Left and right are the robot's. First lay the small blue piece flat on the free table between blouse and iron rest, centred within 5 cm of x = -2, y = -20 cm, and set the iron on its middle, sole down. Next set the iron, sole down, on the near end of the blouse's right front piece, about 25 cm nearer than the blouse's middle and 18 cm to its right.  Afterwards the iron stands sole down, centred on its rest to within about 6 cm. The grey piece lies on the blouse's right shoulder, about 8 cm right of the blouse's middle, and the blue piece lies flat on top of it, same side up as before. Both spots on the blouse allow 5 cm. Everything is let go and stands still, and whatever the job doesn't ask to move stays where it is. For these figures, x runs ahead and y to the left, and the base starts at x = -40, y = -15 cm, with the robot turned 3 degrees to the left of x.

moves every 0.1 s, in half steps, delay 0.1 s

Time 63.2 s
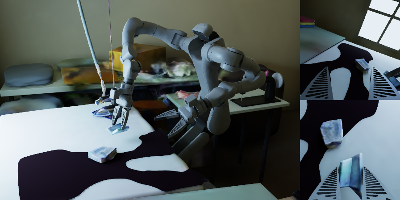C520 R455684641477595478431500572068e474569736 L513663594413535465453469583119e659623671 E500542

R483496426497492501500
R480502423499492502500
R480504418499492502500
R479504420497492501500
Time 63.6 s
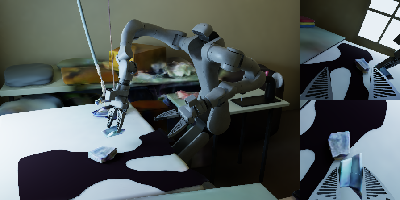C520 R451681625477594476428500569068e475571724 L513663594413535465453469583119e659623671 E500542

R479506420497490503500e514546434
R479506420498490504500e520552430
R485512431499492502500
R487512436499492502500
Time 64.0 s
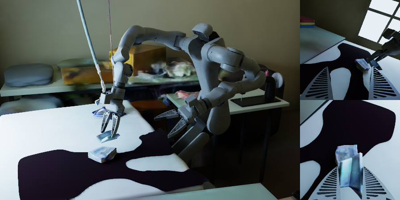C520 R445681609476593472424500565068e478579710 L513663594413535465453469583119e659623671 E500542

R489512448
R492512456
R497522475
R502532490
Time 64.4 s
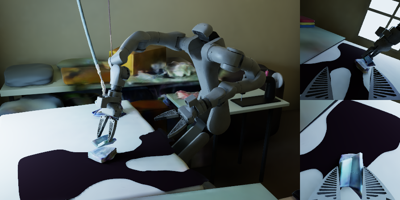C520 R443681599477593471422500563068e484584699 L513663594413535465453469583119e659623671 E500542

R500534500
R499530502
R498520504
R497510501e498514504
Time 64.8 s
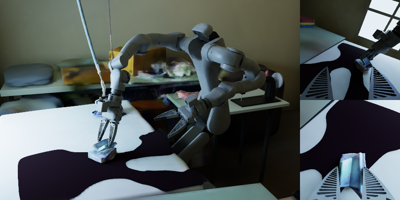C520 R443686598477593471422500562068e485588697 L513663594413535465453469583119e659623671 E500542

R496506500e498512504
R498508506
R498506506
R497506503
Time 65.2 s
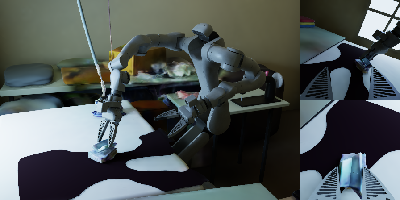C520 R443687598477593471422501562068e485589697 L513663594413535465453469583119e659623671 E500542

R495504502
R499504502
hold
hold
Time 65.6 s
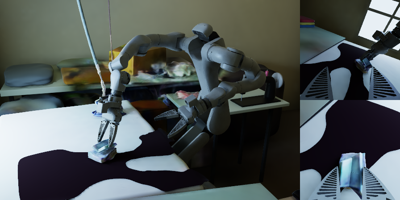C520 R443687598477593471422500562068e485590697 L513663594413535465453469583119e659623671 E500542

hold
R498498499500498500540
R498498499500498500540
R502498501500500500530
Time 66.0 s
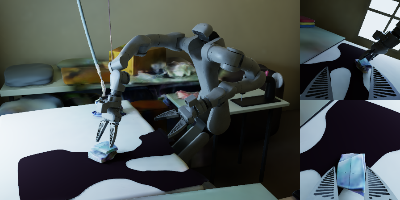C520 R443687598477593471422500562094e485590697 L513663594413535465453469583119e659623671 E500542

R502498501500500500513
R505472504498500499506
R510446506
R524426527
